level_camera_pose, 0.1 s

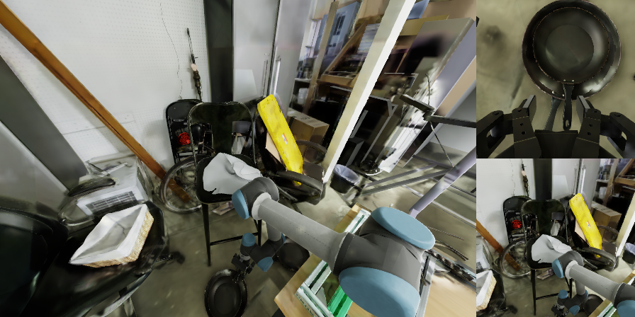R 41 1136 380, -12 98 -18, -84 0 55, 51. Camera 1396, 1 57 82, 100 -2 0
R510784345488598482416500555051

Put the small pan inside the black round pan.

done
